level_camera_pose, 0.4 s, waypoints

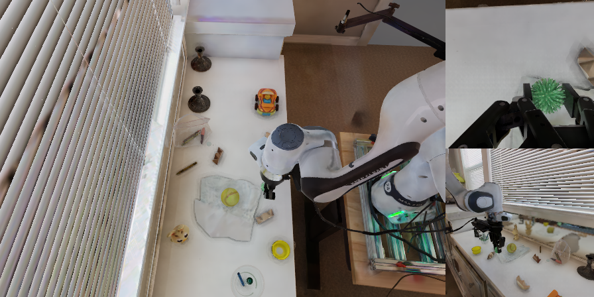R 147 904 313, 0 100 0, -10 0 -99, 40. Camera 989, 0 89 45, 100 0 0
R537726328500600500490500401040

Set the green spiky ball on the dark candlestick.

R514719364485599502490500400000
